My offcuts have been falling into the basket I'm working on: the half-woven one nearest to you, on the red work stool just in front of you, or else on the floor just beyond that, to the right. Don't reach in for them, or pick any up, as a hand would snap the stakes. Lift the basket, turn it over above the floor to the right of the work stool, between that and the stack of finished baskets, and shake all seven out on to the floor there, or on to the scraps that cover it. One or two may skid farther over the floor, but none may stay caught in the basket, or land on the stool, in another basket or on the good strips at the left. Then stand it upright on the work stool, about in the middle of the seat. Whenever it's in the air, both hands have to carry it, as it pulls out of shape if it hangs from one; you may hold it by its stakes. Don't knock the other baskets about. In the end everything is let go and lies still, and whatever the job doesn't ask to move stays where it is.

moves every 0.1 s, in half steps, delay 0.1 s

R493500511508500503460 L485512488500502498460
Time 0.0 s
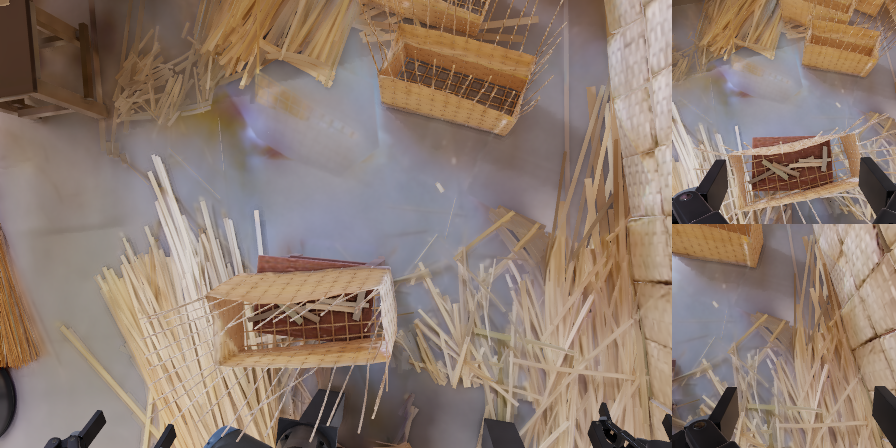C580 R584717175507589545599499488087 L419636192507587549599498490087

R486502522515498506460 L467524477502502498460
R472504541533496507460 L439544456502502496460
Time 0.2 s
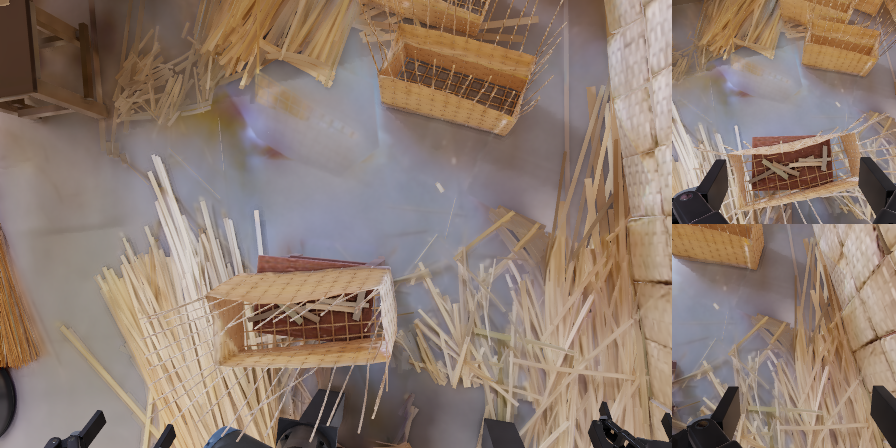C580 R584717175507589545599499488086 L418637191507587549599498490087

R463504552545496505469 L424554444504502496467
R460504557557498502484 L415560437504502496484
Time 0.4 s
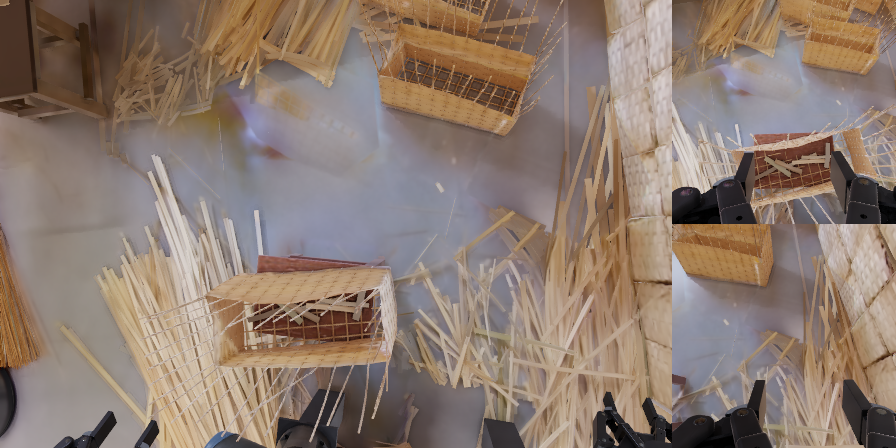C580 R581717180504583556599503489049 L412641187509586550599496489050

R461504552555500502493 L419558440504502498491
R459506551555502502500 L422556444
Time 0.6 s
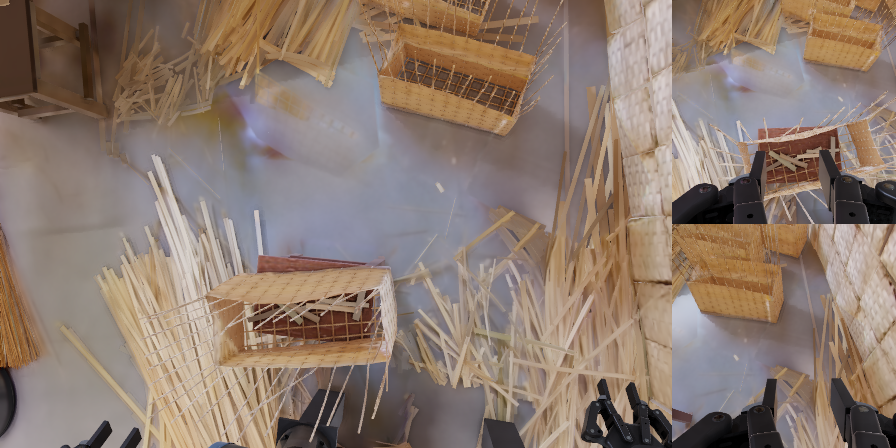C580 R578717185503572570599506490038 L404647181510586551599495488038

R459506549555502502500 L422556444502500498500
R459506545555506504500 L422560444504498498500
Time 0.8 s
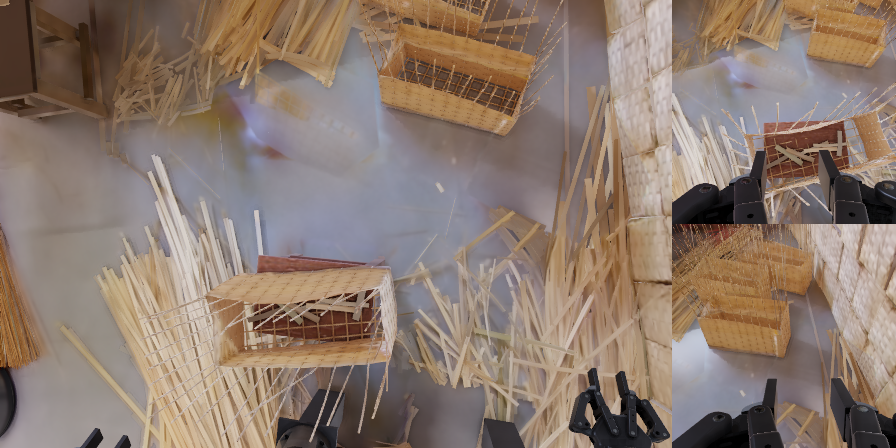C580 R574718190503559581599508491038 L397652176511585551599495488038

R460504540553506506500 L419562442
R456504537553510506500 L413572437506498501500
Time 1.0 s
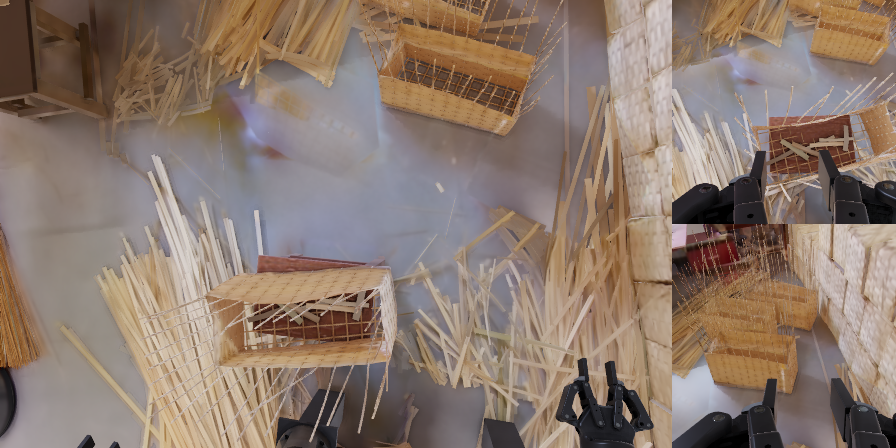C580 R571718194503544590599511491038 L390658171511585552599494488038

R455504535551512507500 L409576435508498501500
R453504527547512503500 L408586431510498501500
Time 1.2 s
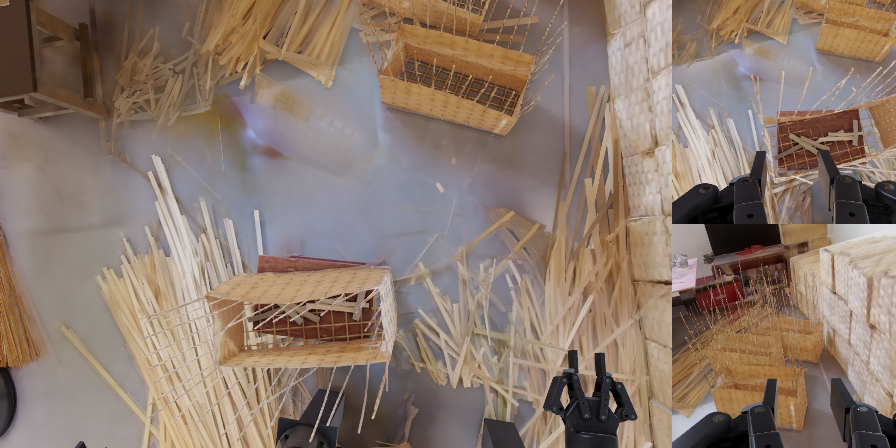C580 R567718197506528596598515490038 L382664165511584553599495489038

R454502523542512501500 L412590431510498501500
R444504518536510500500 L420600428512498503500
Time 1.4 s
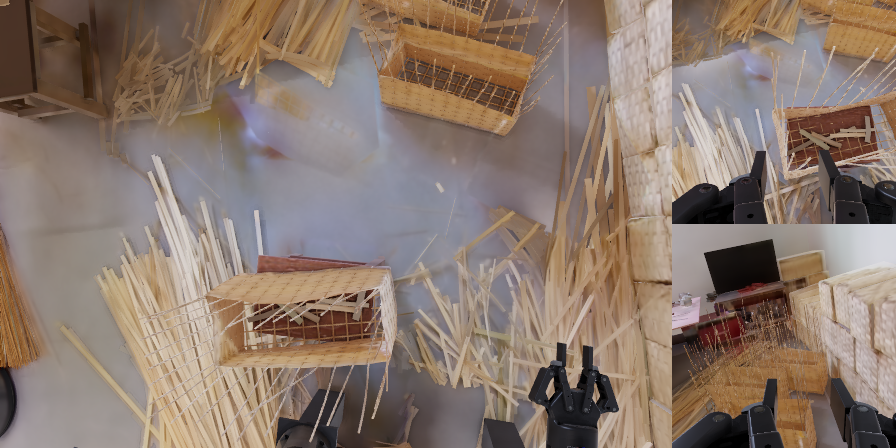C580 R563718200509514599598518488038 L374672159510582556599495489038

R435508515534510500500 L428606427516498502500
R426518506535504504500 L445618434518498502500
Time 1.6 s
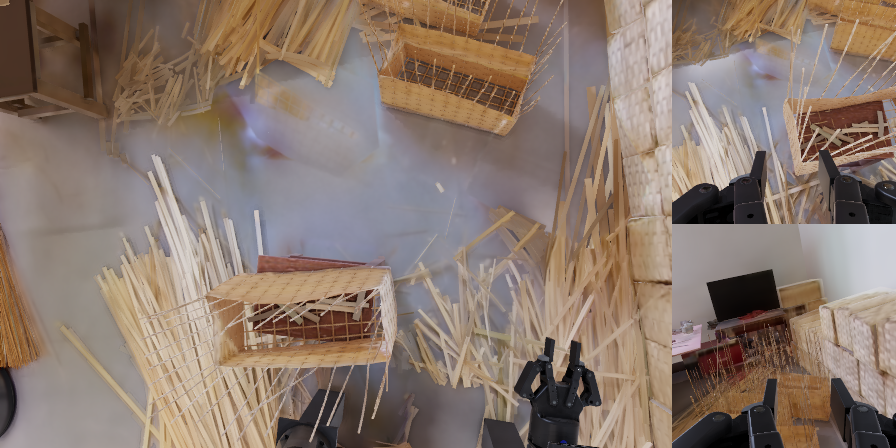C580 R558718201513502599597520487038 L366681153509580559599496490038

R423524498535502506500 L457624438520498502500
R445522494523500508500 L480584462514500502500
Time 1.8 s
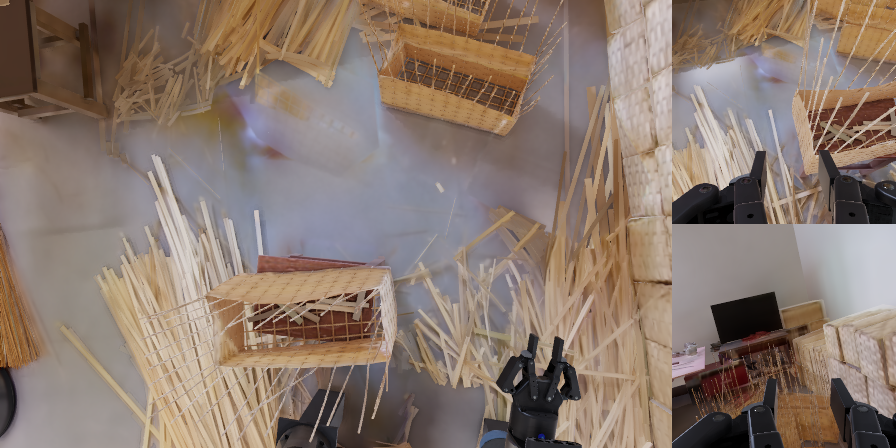C580 R552720202514491599597522488038 L361692147509576564599497490038

R446530482524496514500 L493588473516500502500
R470522483515496510500 L501550492510500501500
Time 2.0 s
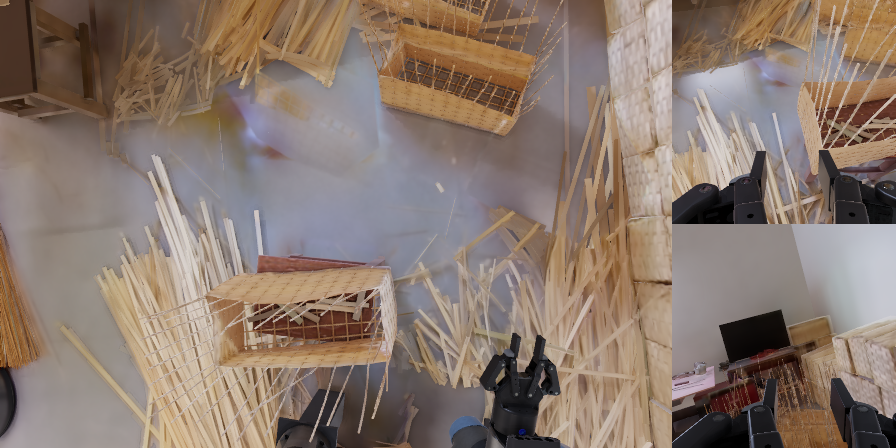C580 R547721201514485598596525490038 L360700143508574567600498490038

R447538472524492518500 L502592482514498500500
R437548456525490525500 L512600495518502502500
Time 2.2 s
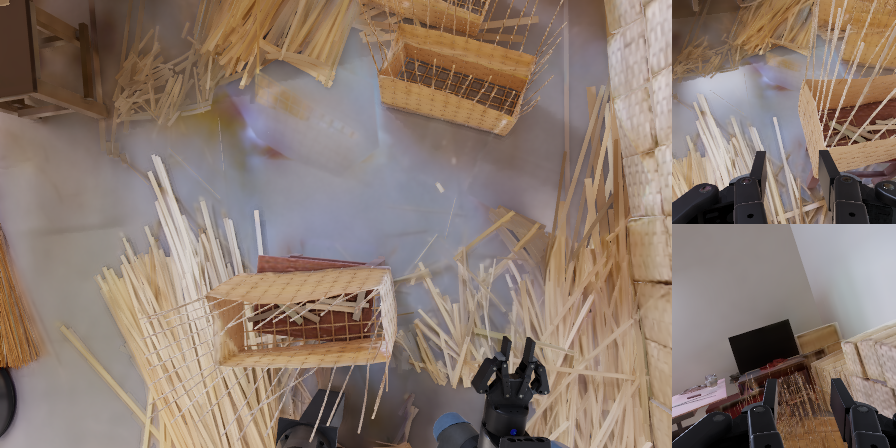C580 R543724199513478597595531494038 L360707142508570571600499490038

R411570437530484537500 L524646497524504501500
R402576434520482532500 L536636518524508499500
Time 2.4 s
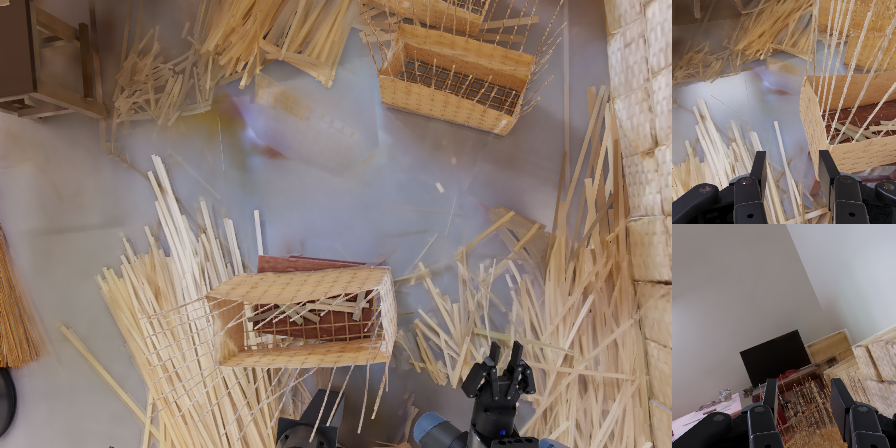C580 R537729194512471595592540500038 L361718141508566575599500490038

R394578435513480525500 L541628526522510498500
R383570436503480506500 L546610537520514496500
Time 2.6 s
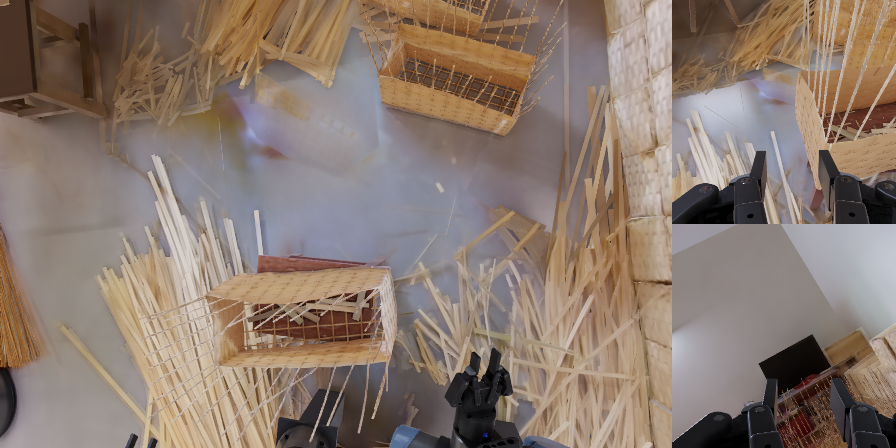C580 R528736188510466594587549508038 L364730143510560579599501487038

R378564435499480494500 L547600541520518496500
R377550437499482470500 L545584543517520494500
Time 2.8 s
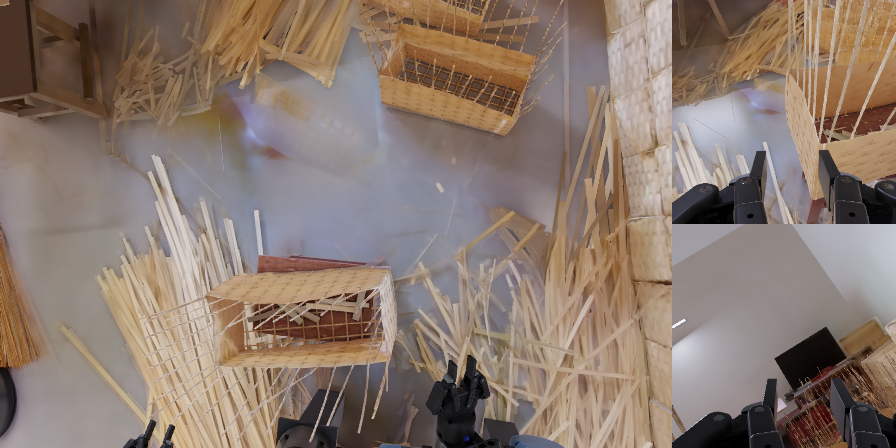C580 R518742183505466594585551514038 L368740146514555582599501483038

R381546438500482460500 L543576544515520494500
R394536445504488447500 L538560538512520497500
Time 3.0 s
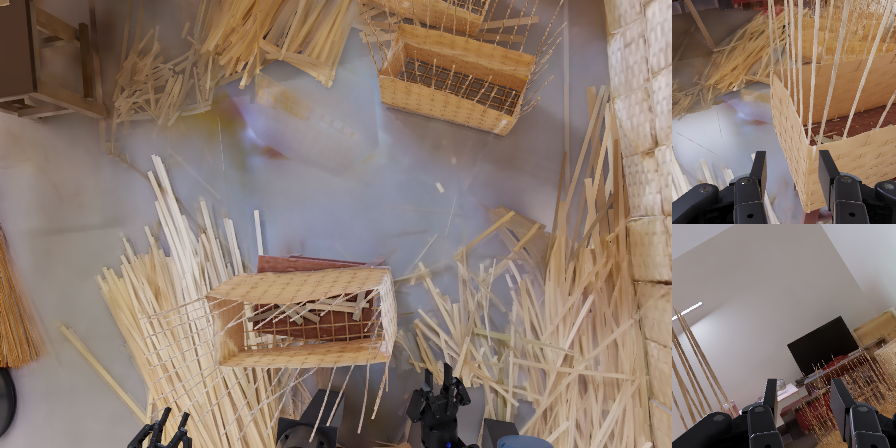C580 R509746178499466594587546518038 L371746149519551584598500478038

R404532450506490445500 L534552535510518497500
R427524462509494451500 L525536525506514497500
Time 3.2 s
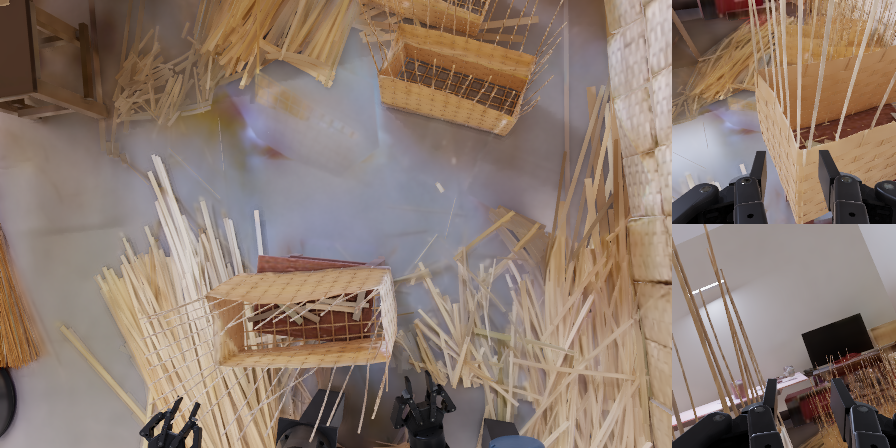C580 R497750172487466593593528523038 L376753154526547585596500471038

R442518468510494459500 L518526522504510498500
R464512480507498473500 L511514513502508500500
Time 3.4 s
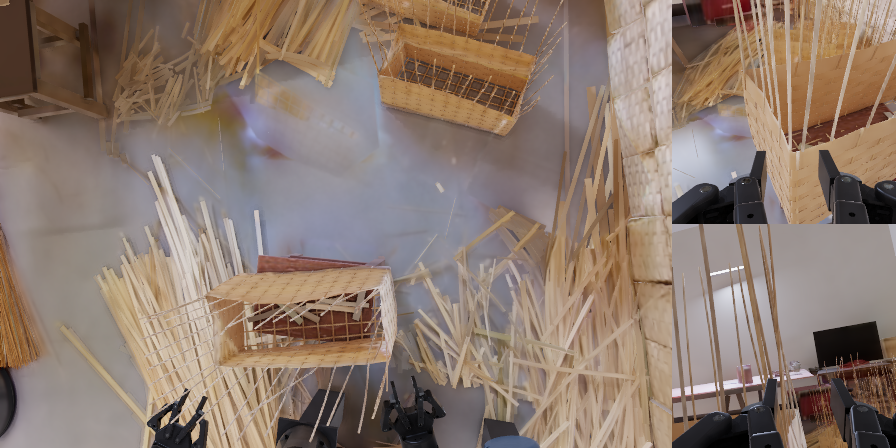C580 R492752169481466592596515525038 L377756156529545584595500467038

R472508485506498479500 L507512509504506500500
R487502493503500490500 L504506504
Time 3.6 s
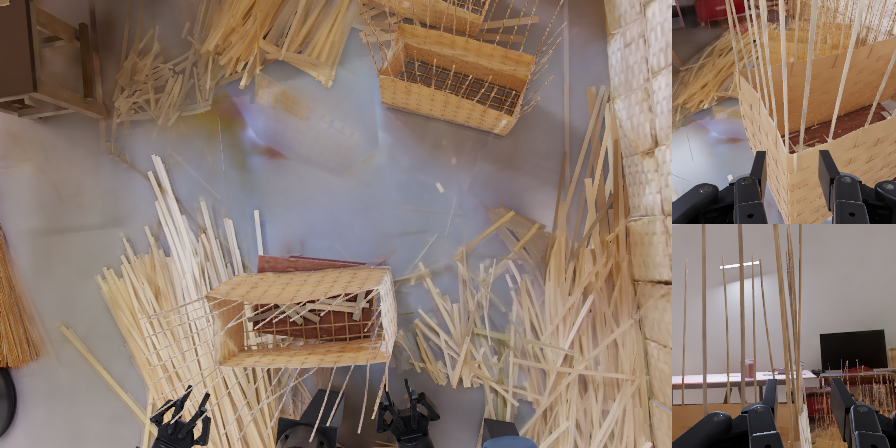C580 R488753167476466591596504527038 L379757157531544584594500465038

R494502497 L502502502
hold
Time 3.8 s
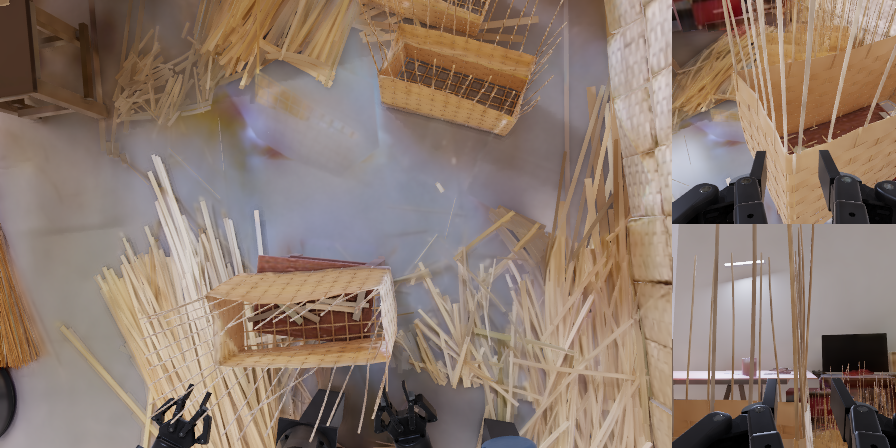C580 R486754166475466591596500527038 L379758157533543584593500464038

hold
hold
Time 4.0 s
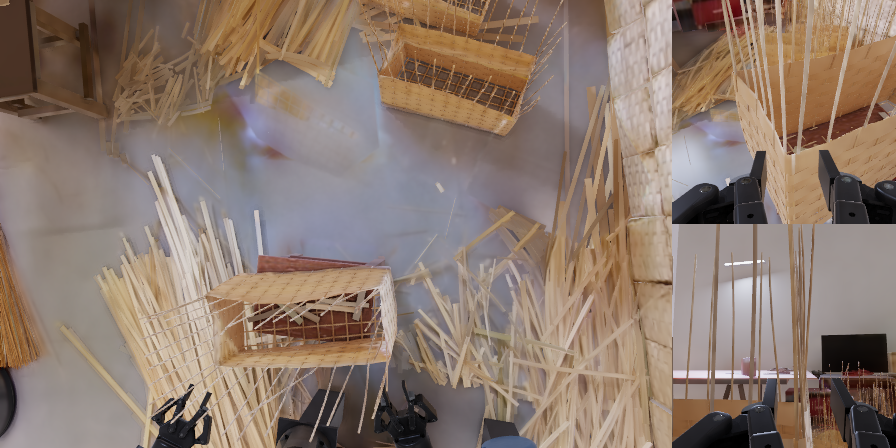C580 R486754166475466591596500527038 L379758157533543584593500464038

hold
R496498515 L506498515
R491494527 L513498531
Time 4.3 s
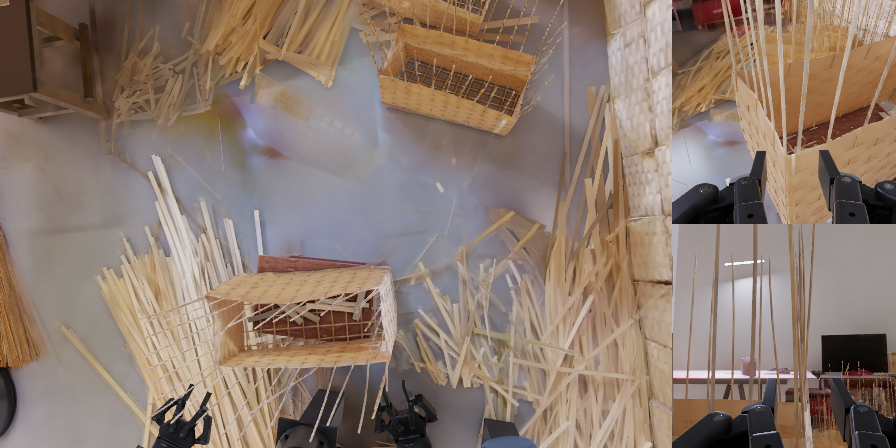C580 R486754166475466591596500527038 L379758158533543584593500464038

R483494552 L524500554
R481494562 L529500563
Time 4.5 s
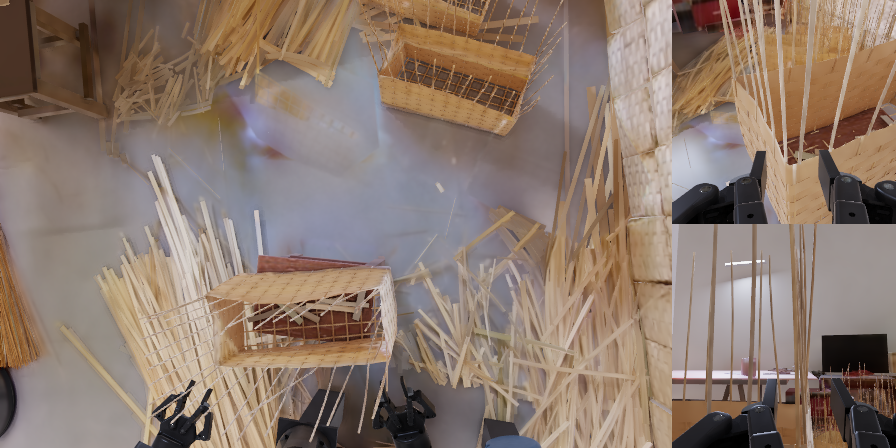C580 R485753169475466591596500527038 L380757161532543584593501464038

R482498558498502500494 L526500556
R489498543498502500494 L518502540
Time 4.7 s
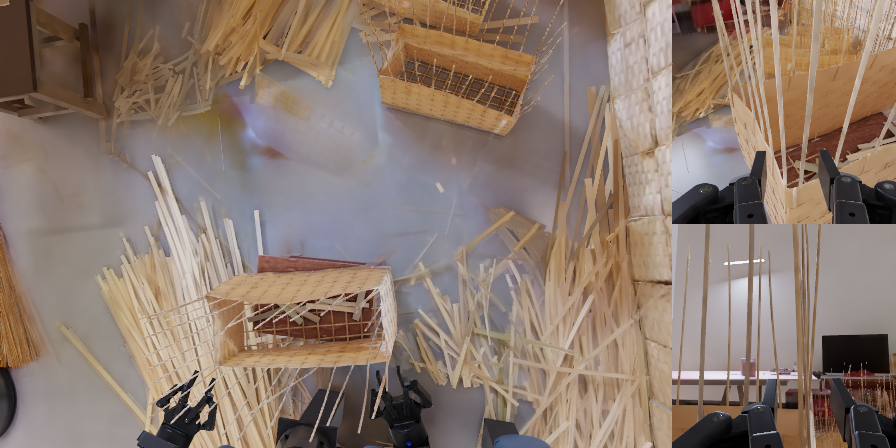C580 R484753174475466591596500527038 L382757165533543584593501464038

R494498521500500500484 L508502519498502500494
R499500510500500500490 L503502510498502500494
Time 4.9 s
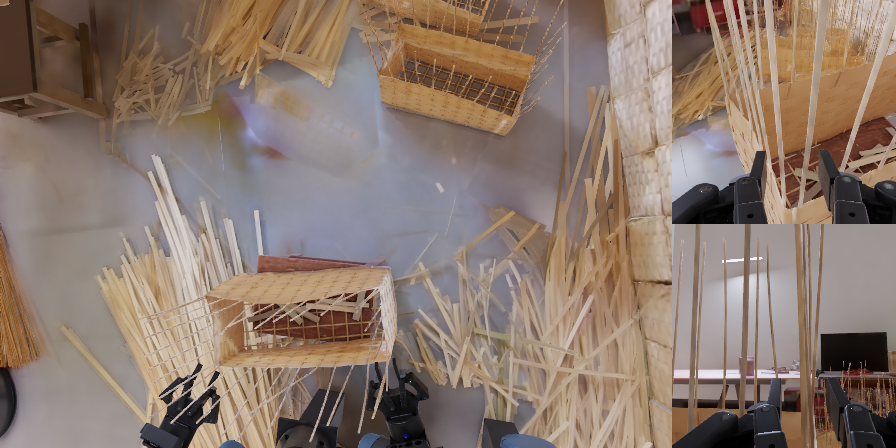C580 R482752179476467591597500526032 L384757170533543584593500464038

R500500500500500500487 L500500500500500500490
hold
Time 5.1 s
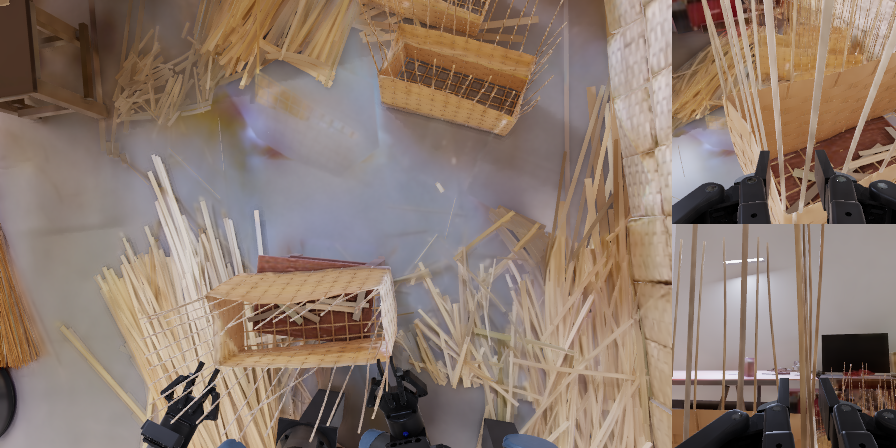C580 R482752179475466591597500526022 L385757171533544584593500463032

R500500502500500502493 L500502500500500498493
hold
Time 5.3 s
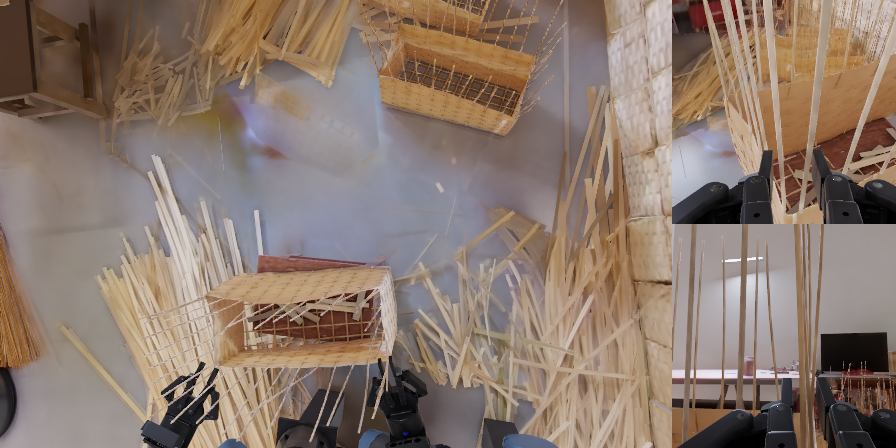C580 R482752179476467591597500526018 L385757171533543584593500463028

R500500502500500500494 L500500502500500500494
hold
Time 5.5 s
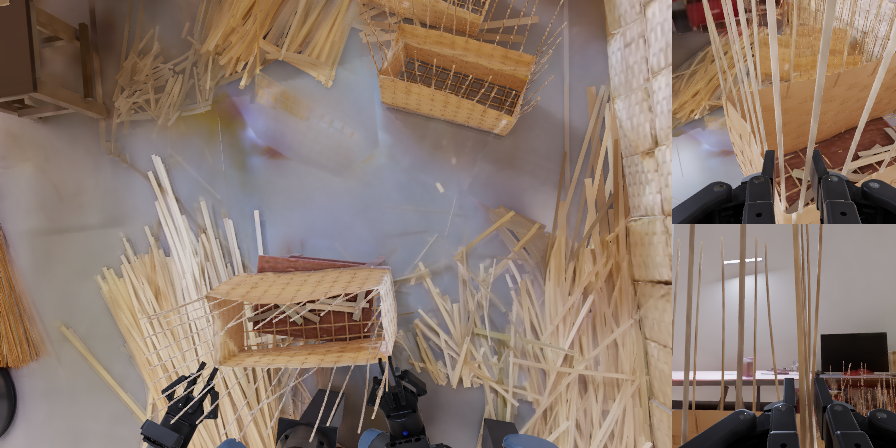C580 R482752179476466591597500526015 L385757171534544584593500463025

R500500500500500500494 L500500502500500500494
hold
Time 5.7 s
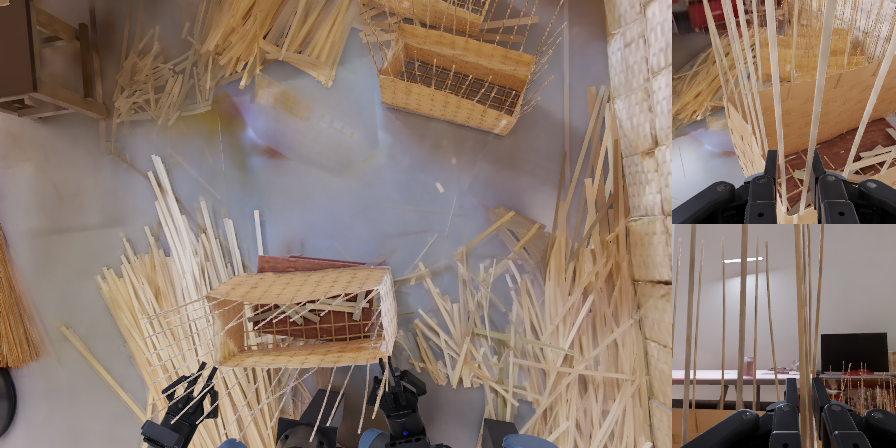C580 R482752179476467591597500526012 L385757171533543584593500463022

R500500502500500500488 L500500500500500500478
R500500502500500500489 L498500500500500500480
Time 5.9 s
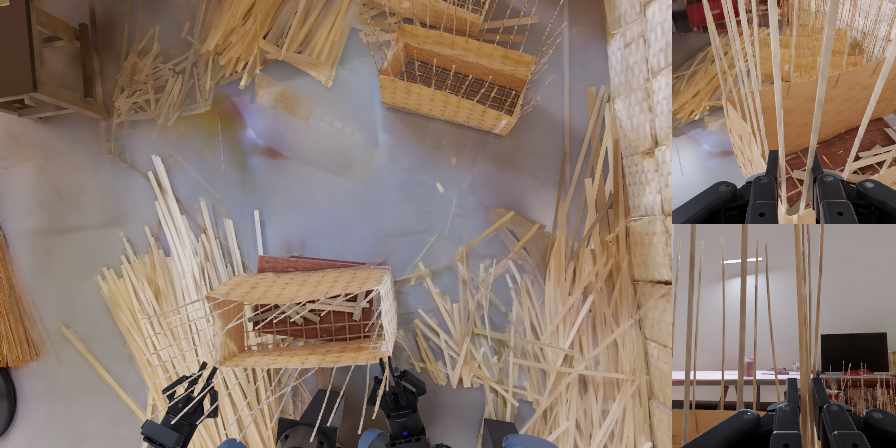C580 R482752179476466591597500526011 L385757171534543584593500463020

R500500502500500500489 L498500500500500500480
L500500500500500500480
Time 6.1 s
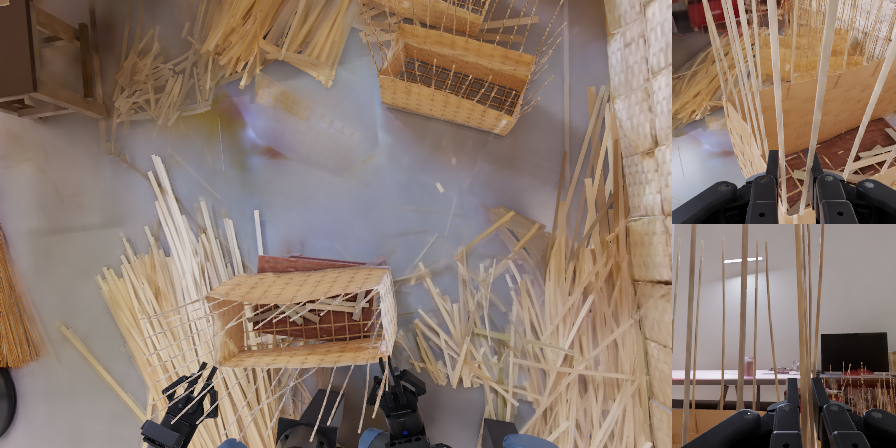C580 R482752180476467591597500526011 L385757171533543584593500463020

hold
hold
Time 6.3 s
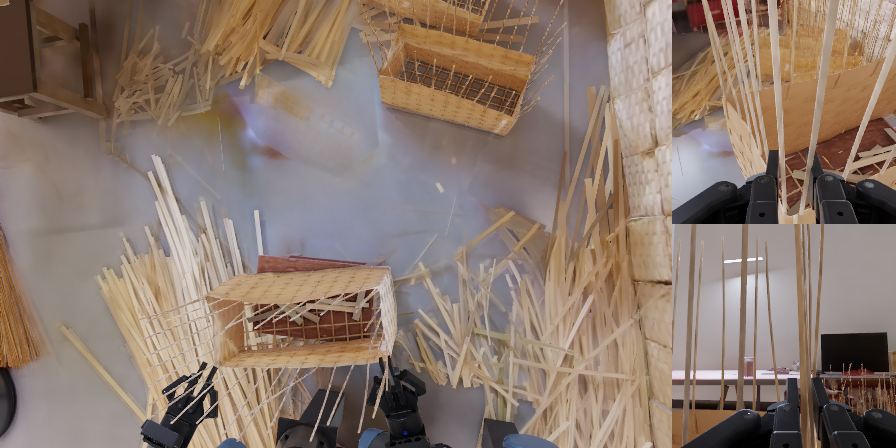C580 R482752180476466591597500526011 L385757171533543584593500463020

hold
hold
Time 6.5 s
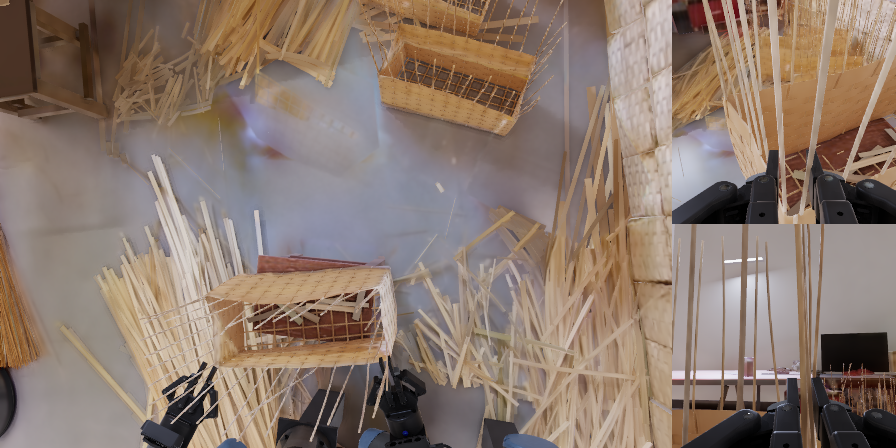C580 R482752180476466591597500526011 L385757171533543584593500463020

R504480504 L504480504
R509462505498500500490 L509462505496500500490
R530434519488498499490 L532430515488500501490
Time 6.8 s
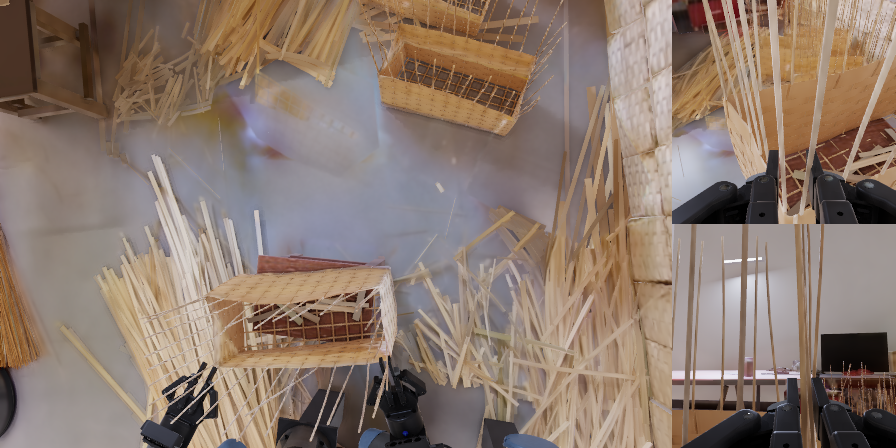C580 R483751180476467591597500526011 L385756171533544584593500463020

R550424531480498500490 L551416523480498500490
R584420549468498501490 L586406535468498501490
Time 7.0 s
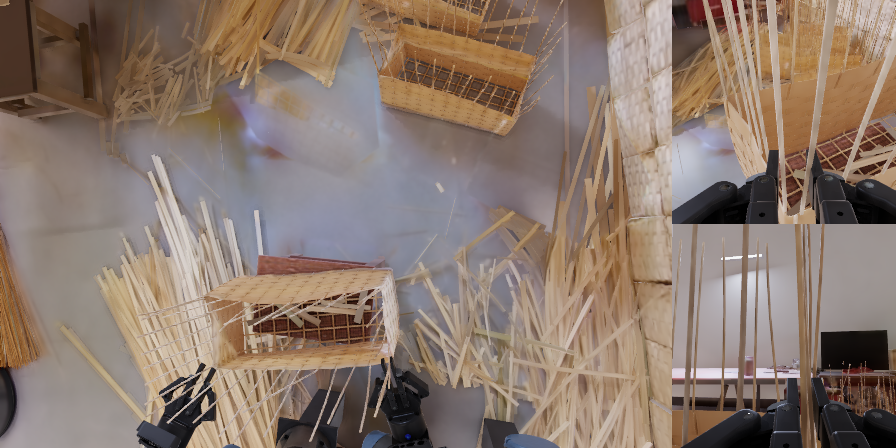C580 R484747181475468592597500526011 L386752172533546583593499464020

R596428554462498502490 L603412541460496500490
R575456540470498501490 L577444528472500501490
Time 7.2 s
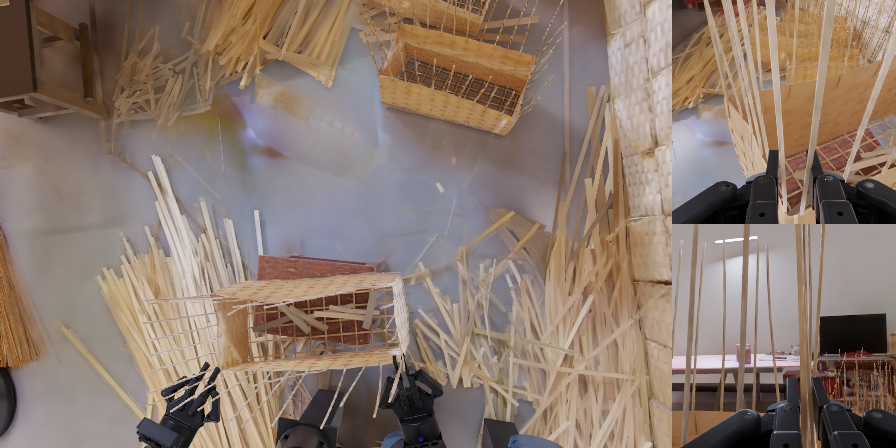C580 R493738186475480595596503527011 L395742175532556577594495465020

R568466533472496501490 L582456529470498499490
R549484523480498500490 L548482517482500498490
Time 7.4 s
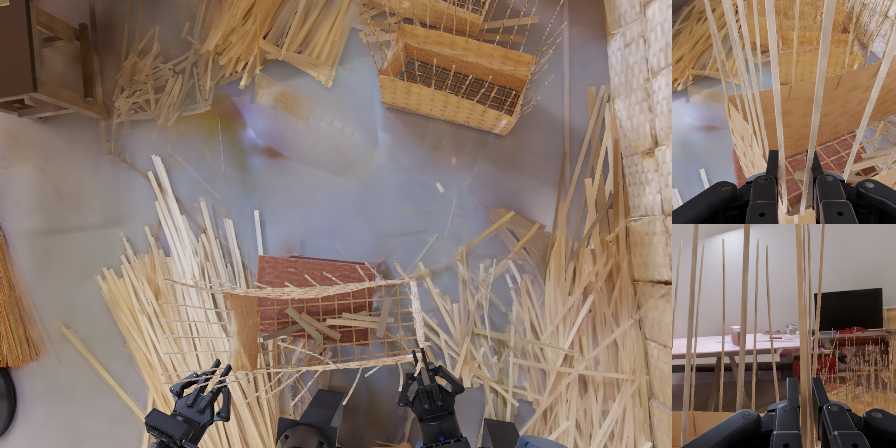C580 R500734190474489596596506527011 L402737178531563571594491467020

R574476532472498501490 L590462529468500497490
R547488523476496501490 L550482515480500498490
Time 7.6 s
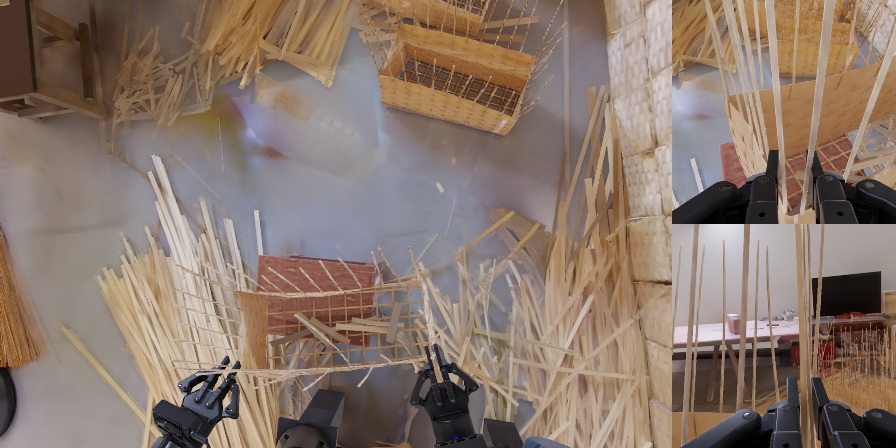C580 R505732192474495596596508526011 L408734180531568567594489468020

R582486531466498502490 L592474528464500498490
R550498519474496501490 L552494515480500498490
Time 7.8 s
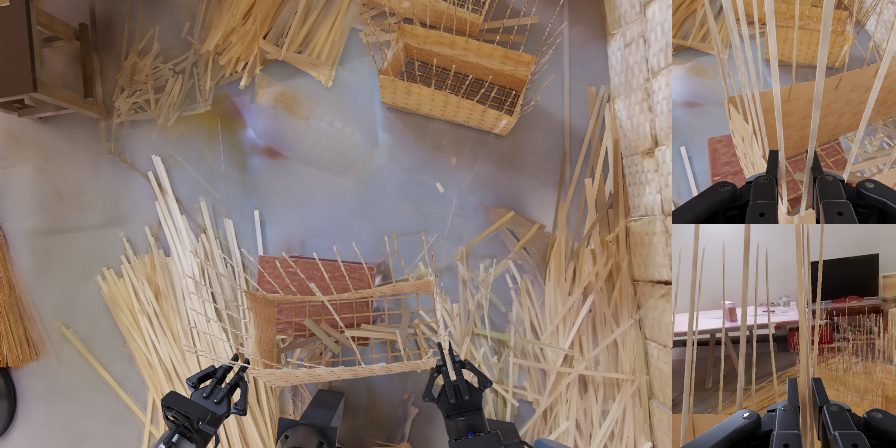C580 R511730195474503597596510525011 L414732182531573561594486469020

R590494531464500500490 L592484528466500498490
R598508532458498499490 L598498528460500498490
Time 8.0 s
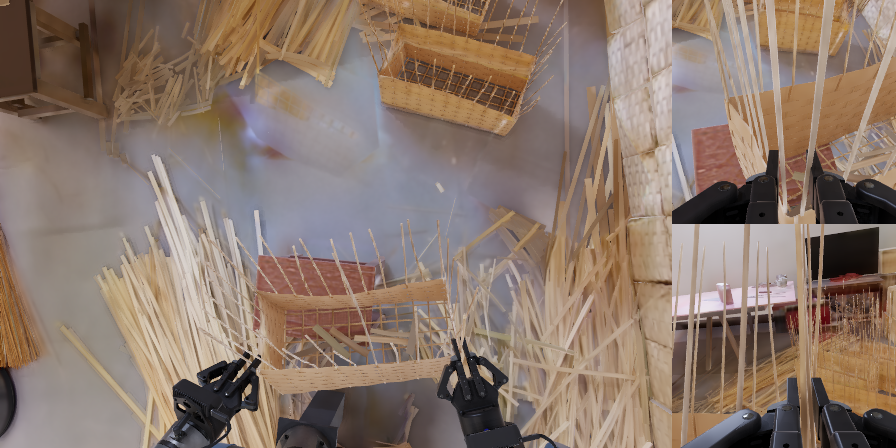C580 R518731197473514595596512526011 L420731184531579553594482471020

R639512541446500500490 L639500539443500496490
R634536534445500498490 L635526536443500498490
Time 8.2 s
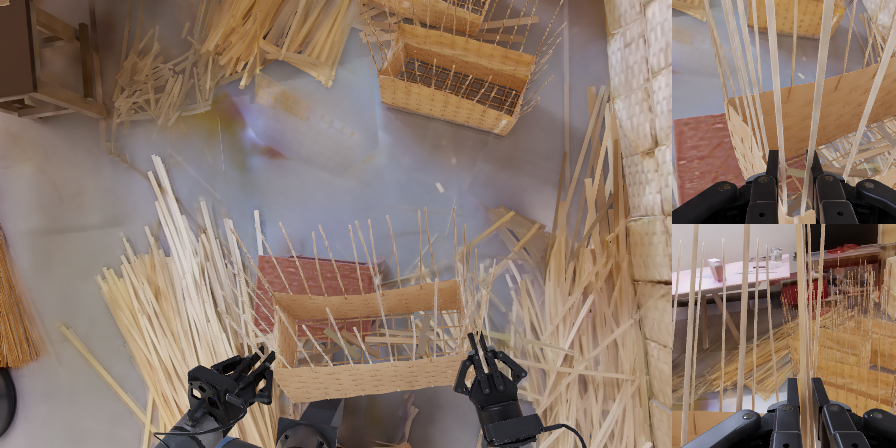C580 R525731200473525593596514524011 L428730186532583546594479473020

R636546532447500498490 L635538536445500496490
R633566524447502498490 L632558532447502498490
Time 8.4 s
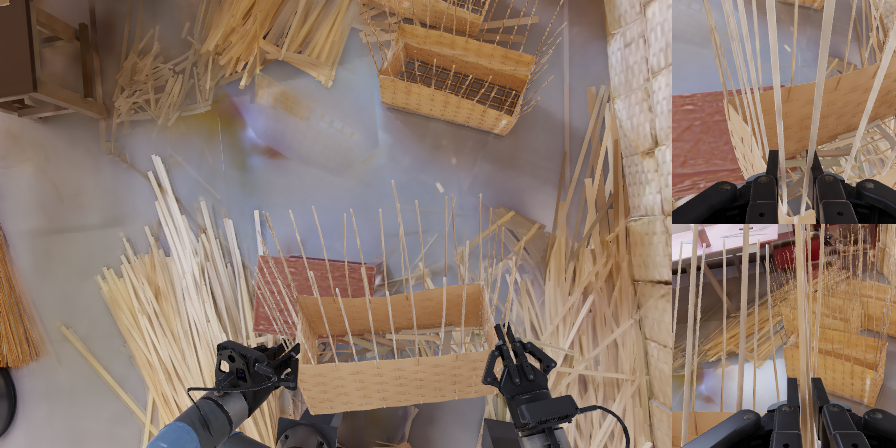C580 R540735204473544585596518521011 L443732191533591526594472479020

R631576520449502497490 L630568530447502496490
R624588515451502495490 L624584527449504497490
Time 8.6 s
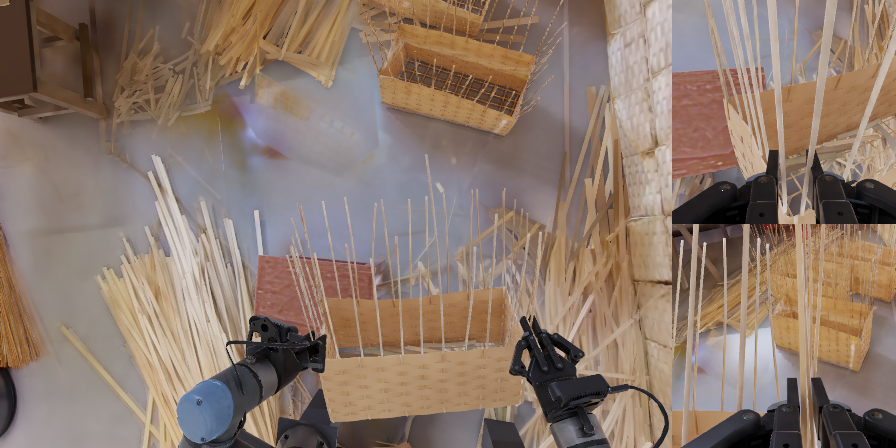C580 R549739206473555579596520519011 L452736193534593515593469482020

R620594511453502495490 L619590525451502497490
R613600508455502497490 L611598520455502497490
